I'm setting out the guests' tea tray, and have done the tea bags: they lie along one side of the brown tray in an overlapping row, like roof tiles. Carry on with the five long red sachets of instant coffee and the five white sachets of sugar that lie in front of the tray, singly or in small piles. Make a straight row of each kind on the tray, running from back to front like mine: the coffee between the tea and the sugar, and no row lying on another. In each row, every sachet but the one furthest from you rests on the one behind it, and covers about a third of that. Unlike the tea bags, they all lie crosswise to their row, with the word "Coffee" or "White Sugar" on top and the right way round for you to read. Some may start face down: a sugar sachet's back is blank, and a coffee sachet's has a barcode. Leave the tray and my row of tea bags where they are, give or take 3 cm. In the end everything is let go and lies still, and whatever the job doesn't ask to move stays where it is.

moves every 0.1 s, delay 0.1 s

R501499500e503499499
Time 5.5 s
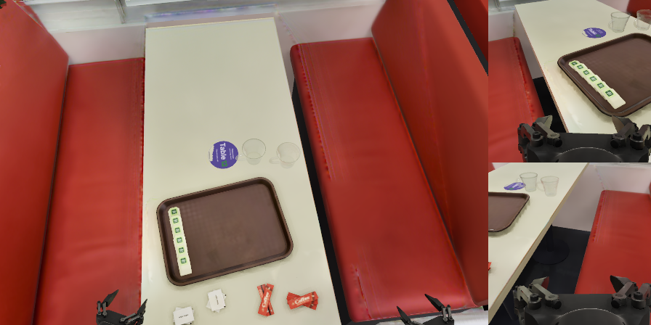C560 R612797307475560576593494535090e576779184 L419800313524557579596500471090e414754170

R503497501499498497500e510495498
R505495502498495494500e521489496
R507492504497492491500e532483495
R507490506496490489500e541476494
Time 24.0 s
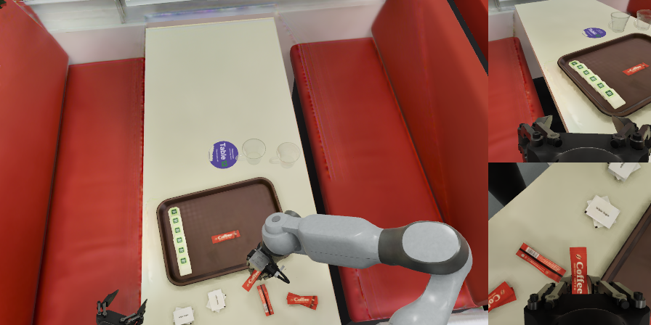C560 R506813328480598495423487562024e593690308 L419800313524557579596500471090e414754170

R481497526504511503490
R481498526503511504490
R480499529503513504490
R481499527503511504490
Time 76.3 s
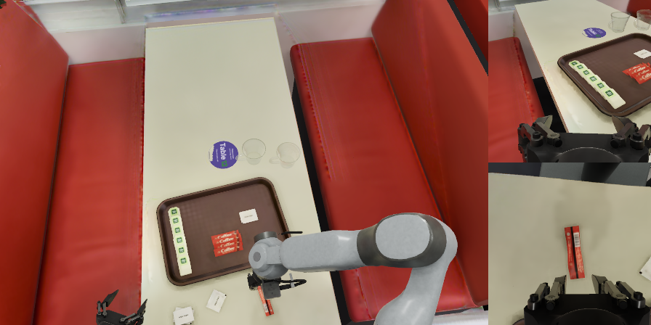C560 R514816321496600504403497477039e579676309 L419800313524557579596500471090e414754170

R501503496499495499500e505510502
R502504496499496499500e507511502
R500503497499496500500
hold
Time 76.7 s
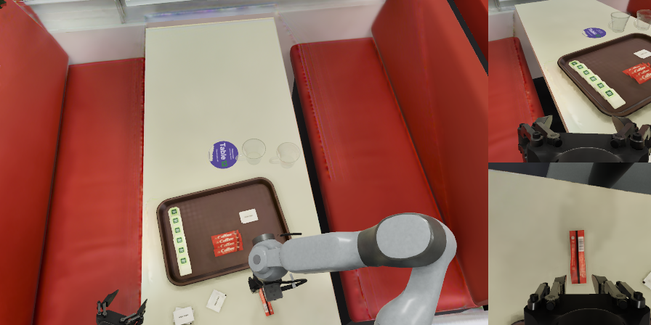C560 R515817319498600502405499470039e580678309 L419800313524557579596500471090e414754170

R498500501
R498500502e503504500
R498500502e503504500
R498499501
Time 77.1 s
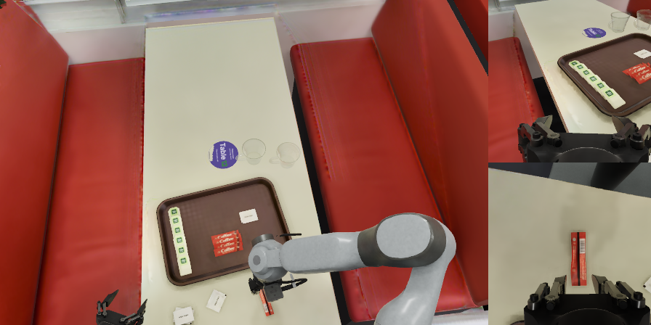C560 R515817319498600502405499468039e581679310 L419800313524557579596500471090e414754170

R499499502
R499499502
R499499502
hold
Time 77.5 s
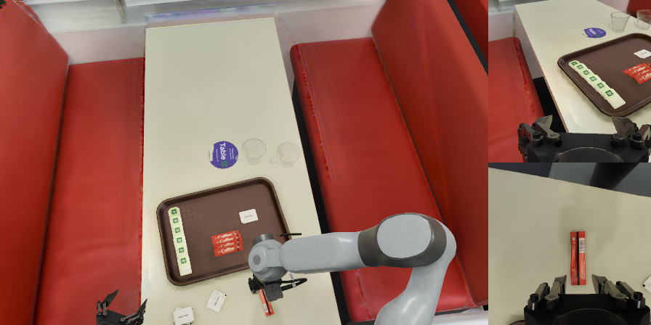C560 R515817319498600502405499468039e581680310 L419800313524557579596500471090e414754170

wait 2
R504505488
R506510477500501500500
R508512469
R508511473
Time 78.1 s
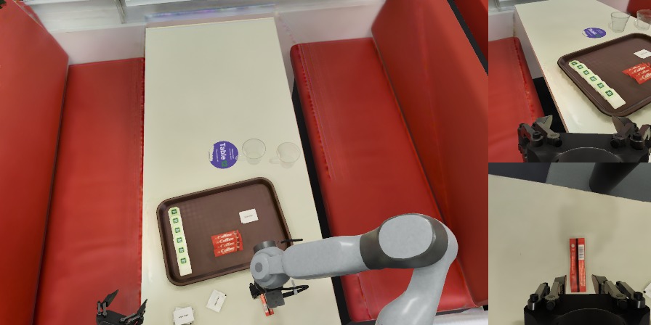C560 R516819315497600503405499469039e582680310 L419800313524557579596500471090e414754170

R507509478e508510500
R504506486e507509500
R500508493
R499510498
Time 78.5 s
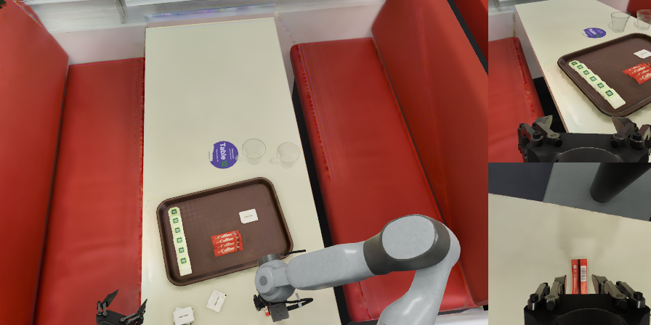C560 R519822308498600502405499469039e584683310 L419800313524557579596500471090e414754170

R500511498
R501510497
R501508498
R500507498
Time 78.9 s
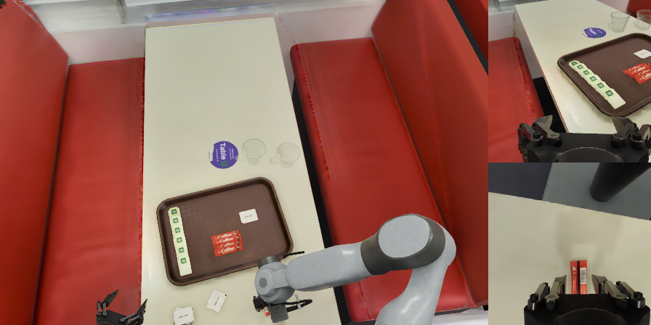C560 R518825308498600502405498469039e583686311 L419800313524557579596500471090e414754170

R500507499
R501507498e502509502
R501507498e503510501
R500504498
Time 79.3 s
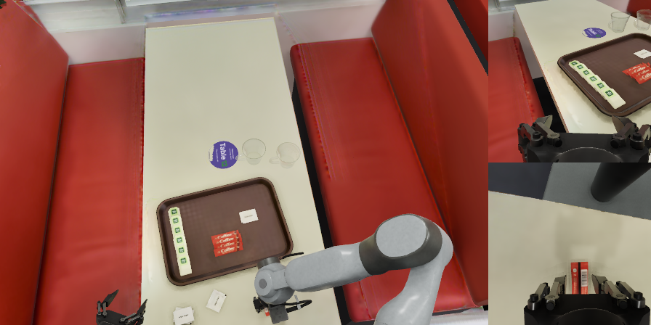C560 R519828308498600502405499469039e583688312 L419800313524557579596500471090e414754170

R499502499500501500478
R500501500500501500478
R500501499500500500484
R500500499500500500493
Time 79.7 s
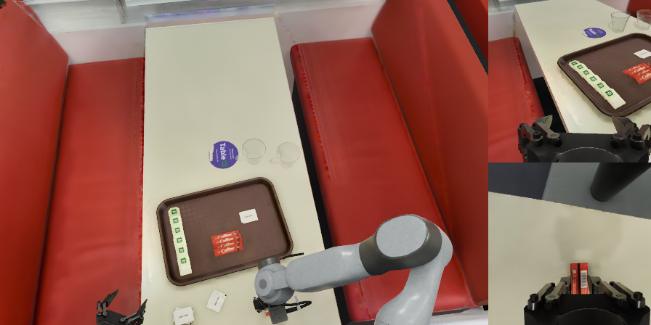C560 R518828308498600502405499470025e584689312 L419800313524557579596500471090e414754170

R500500498499500500493
R500501498499500500493
hold
hold
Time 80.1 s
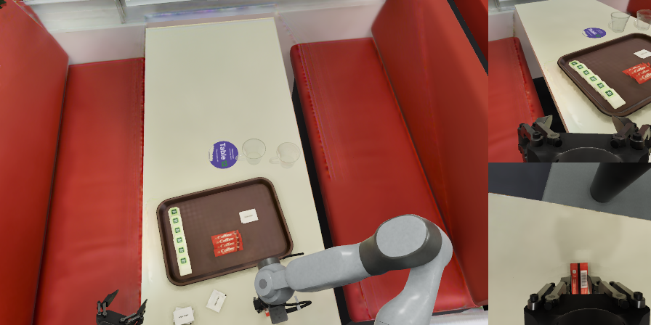C560 R519828308498600502405499470024e585689311 L419800313524557579596500471090e414754170

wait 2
R499486500501499506476
R499472500502498513490
R501470503503498516490
R502476504503499518490
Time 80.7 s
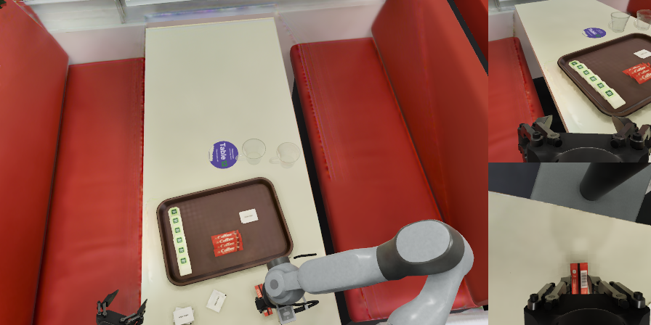C560 R517822308485599503407487466024e594687306 L419800313524557579596500471090e414754170

R501480503503499518490
R501481504503500518490
R499480504503499518490
R499481505504499518490
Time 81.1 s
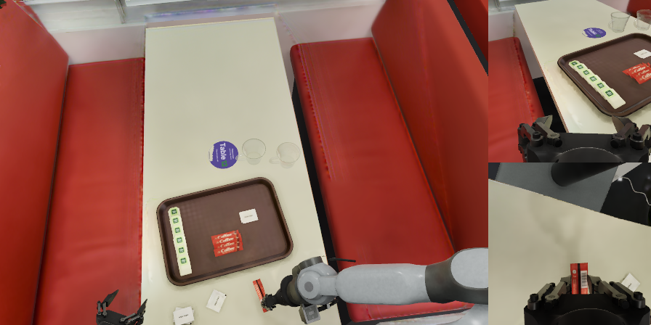C560 R515815309459591506415464461024e614688290 L419800313524557579596500471090e414754170

R498481506504500518490
R498482506503500518490
R498483508504499518490
R499485508504500517490
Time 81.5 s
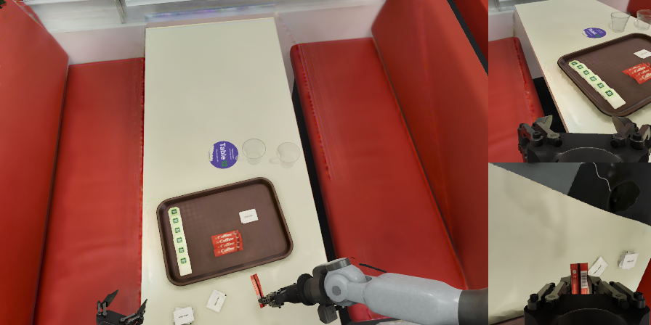C560 R512807311436576508429445456024e627694275 L419800313524557579596500471090e414754170

R498485507503500517490
R497485507504500518490
R498486508504500517490
R498488506504499517490
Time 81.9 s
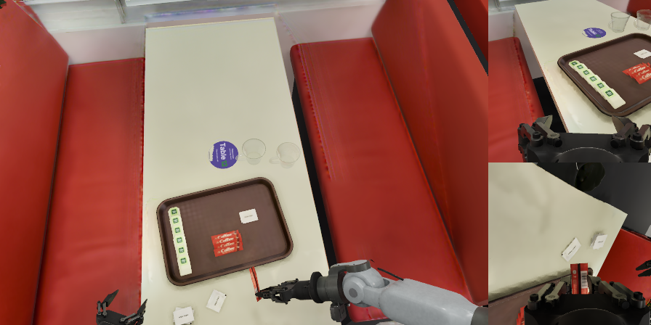C560 R509799314417555511447431451024e632700267 L419800313524557579596500471090e414754170

R496487507505499517490
R496488506504500516490
R495487506504499517490
R494488506504499517490
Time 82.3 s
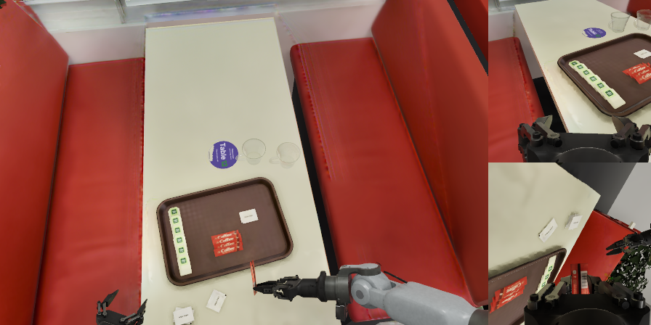C560 R506792317406531512468423445024e633706267 L419800313524557579596500471090e414754170

R493490506505499516490
R492488505505499517490
R492488506504499517490
R492489506504499517490
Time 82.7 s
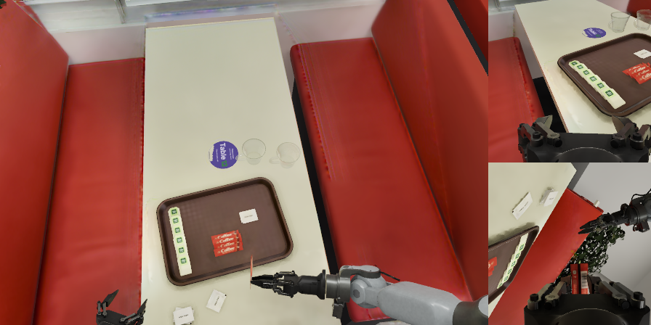C560 R503785320401504513489422439024e630712274 L419800313524557579596500471090e414754170

R494496503502500509490
R496503499
hold
hold
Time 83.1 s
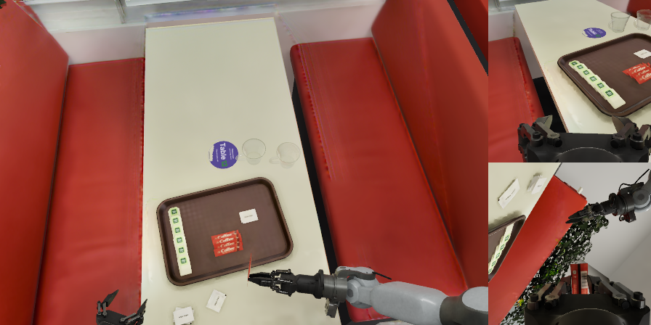C560 R501784321401493513498422437024e627717278 L419800313524557579596500471090e414754170

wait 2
L504500502500501499500e499502502
L516500506501503495500e496506506
L533499512502506490500e492512513
L548498516502510485500e487517520
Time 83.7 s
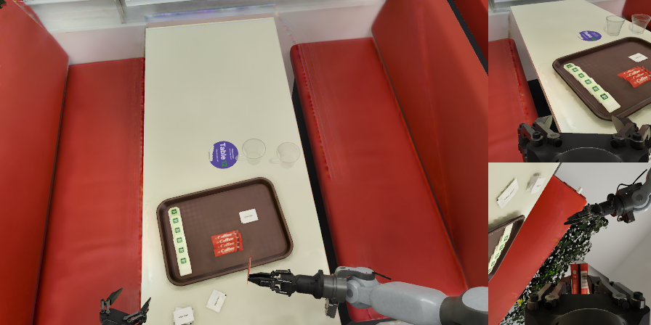C560 R501783321401492513498422437024e627717278 L424800315529555579595495468090e412756172

L561494518502513482500e483522528
L570490518502515480500e481524534
L578485514502518478500e479524541
L580482509501521477500e477523547
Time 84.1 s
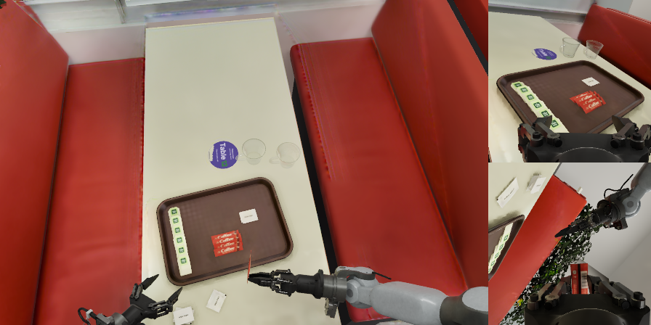C560 R500783321401492513498422437024e627717278 L451796322557540572582472450090e405764184

L578480502500523478500e476520552
L573479496498523480500e475516555
L565480490496523481500e475510557
L554482485495523483500e475504558
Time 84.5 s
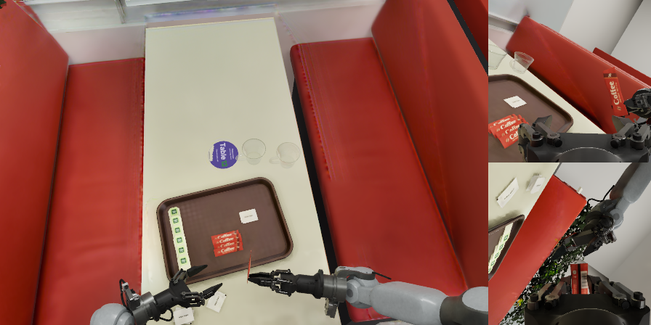C560 R500783321401492513498422437024e627717278 L483786323587516547548450428090e395772205

L541488484494521487500e476497558
L530493485493519490500e476491556
L519497488491517492500e478486553
L508501493490515495500e479482549
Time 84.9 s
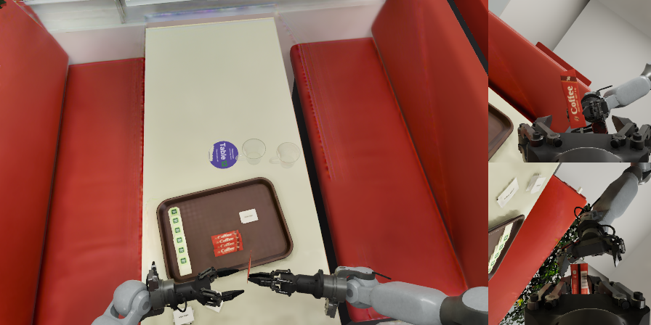C560 R500783321401492513498422437024e627717278 L499780316598499518514436424090e385770228

L498504498491511497500e481478543
L491506503491508498500e482475536
L487508506492506500500e484475531
L484508510493503501500e487476524
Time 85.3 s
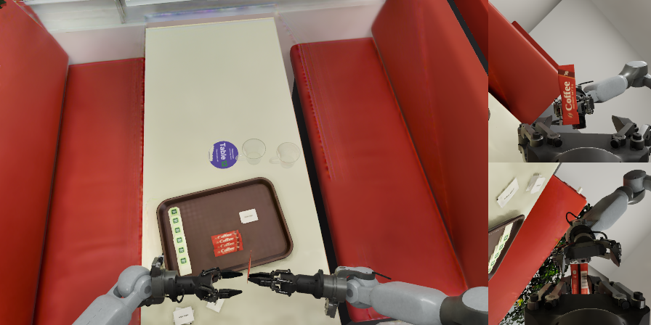C560 R500783321401492513498422437024e627717278 L498780315600494503498426433090e377761244

L482506511494501501500e489478518
L484506510495500501500e491482513
L487504508496500500500e494487509
L492503505e496492505
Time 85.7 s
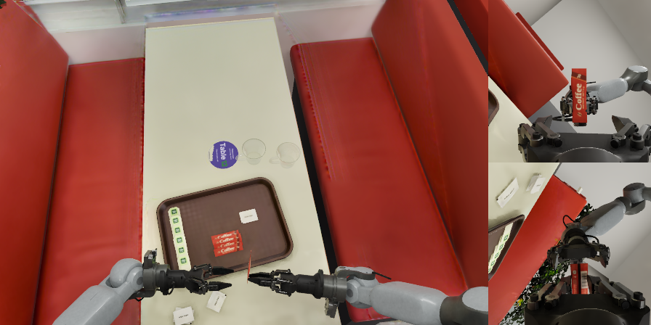C560 R500783321401492513498422437024e627717278 L492782319600495502497421439090e372753251

L496502503e498496501
hold
hold
hold
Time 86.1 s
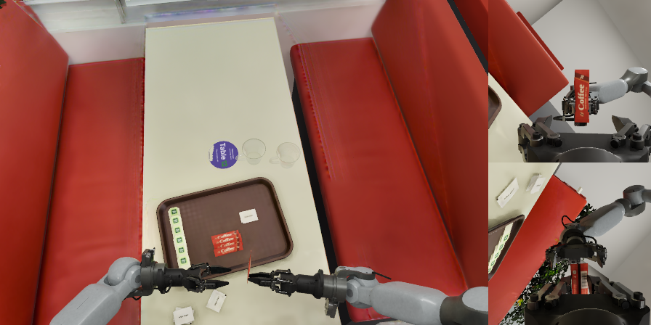C560 R500783321401492513498422437024e627717278 L491782320600495502497420440090e372752253

hold
L508494506500502502460
L516489511501503503460
L518486512502504502461
L515490508501504502481
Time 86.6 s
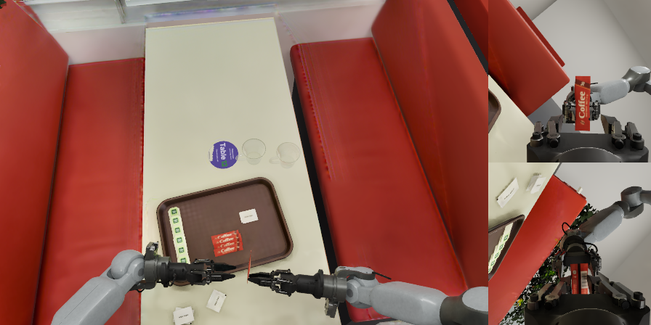C560 R500783321401492513498422437024e627717278 L494779323600498499497420440053e373753256

L510494507501502502492e502495517
L510498503e500492514
L509501499
L509501497
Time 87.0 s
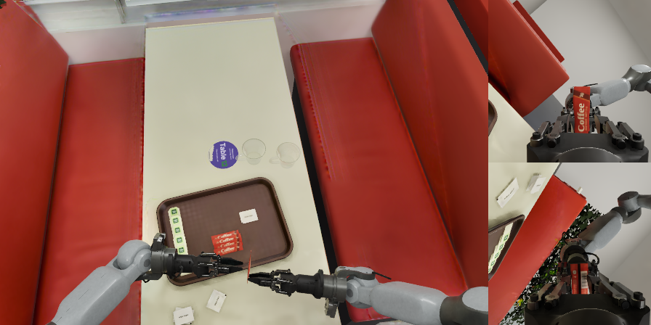C560 R500783321401492513498422437024e627717278 L498777325600500496498421439040e374753262

L508499498
L508499498e500496507
L508499498e499494508
L506501497
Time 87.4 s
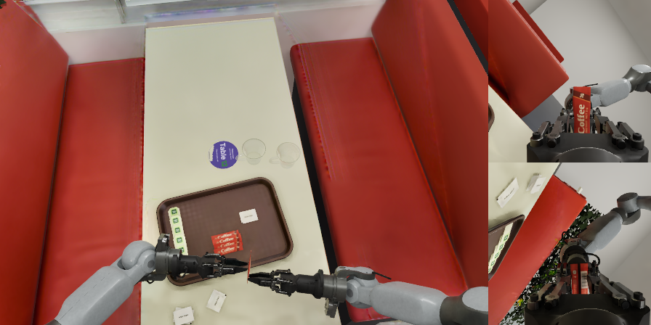C560 R500783321401492513498423437024e627717278 L501777325600499496497421439040e375752264

L505500498
L504500499500500499477
L503499499500501499477
L502500499499501500485e500497504
